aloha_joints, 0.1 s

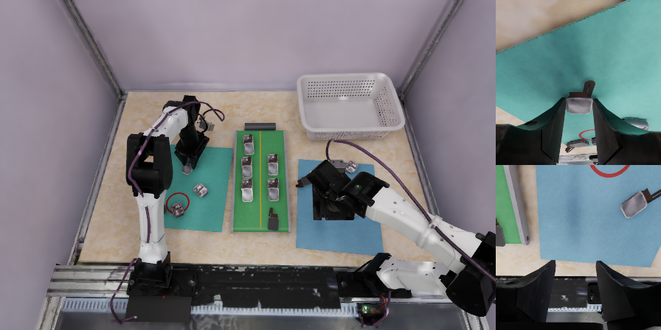R joints 45 67 54 -60 17 42, 171 -175 120, 38 -1 -93, 0 -100 1, 54. L joints -7 131 105 -64 0 18, 406 265 16, 0 0 -100, -43 -90 1, 33. Camera -157 25 954, 51 3 -86, 1 -100 -3
[-0.117, 2.283, 1.833, -1.116, 0.002, 0.314, 0.38, 0.780, 1.163, 0.937, -1.053, 0.293, 0.726, 0.62]

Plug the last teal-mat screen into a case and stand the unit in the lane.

[-0.115, 2.286, 1.859, -1.142, -0.005, 0.316, 0.21, 0.780, 1.163, 0.937, -1.053, 0.293, 0.726, 0.62]
